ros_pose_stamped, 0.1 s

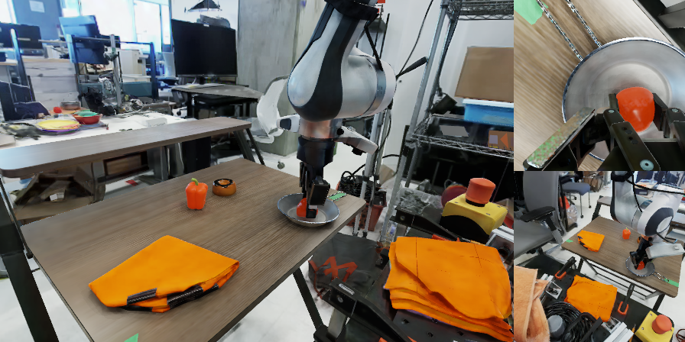R 540 -100 21, -2 1 -100, -72 69 2, 37. Camera 253 411 331, 61 -70 -37, -74 -67 5
pose: {position: {x: 0.5400, y: -0.0995, z: 0.0210}, orientation: {x: 0.391, y: -0.920, z: -0.007, w: 0.008}}
gripper: {position: 0.0373}

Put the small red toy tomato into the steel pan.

pose: {position: {x: 0.5409, y: -0.0998, z: 0.0205}, orientation: {x: 0.393, y: -0.920, z: -0.004, w: 0.006}}
gripper: {position: 0.0000}
